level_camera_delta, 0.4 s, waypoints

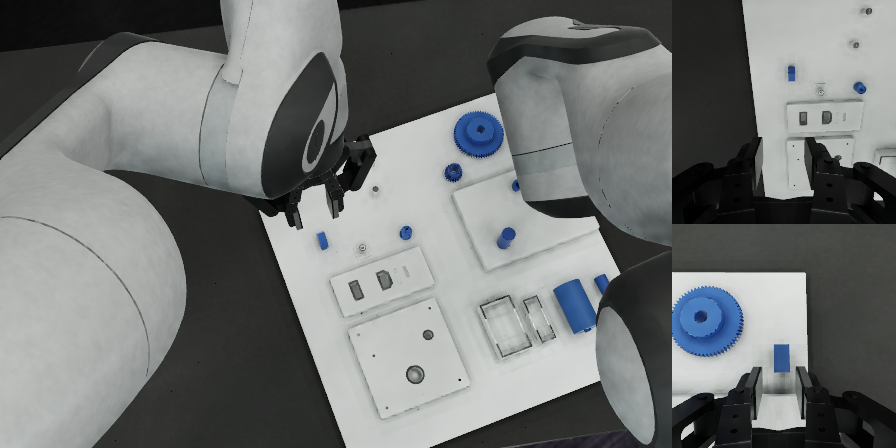R 261 965 425, -14 92 36, 93 1 36, 26. L -23 824 295, 7 98 -20, 95 0 31, 32. Camera 1007, 0 95 32, 100 0 0

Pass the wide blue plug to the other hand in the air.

R501505503500500499499 L500500500500500500499
